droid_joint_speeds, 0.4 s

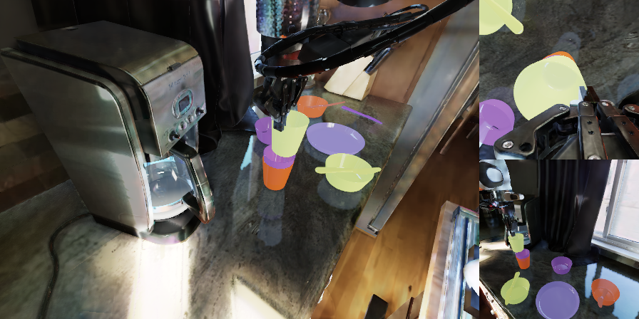R joints 11 -5 10 -123 -7 116 27, 487 155 209, -2 -12 -99, 8 99 -12, 3. Camera 286 526 446, 49 -61 -62, -76 -65 3

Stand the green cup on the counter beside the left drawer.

[0.10, -0.23, 0.13, -0.31, 0.08, 0.06, 0.19, 1.00]
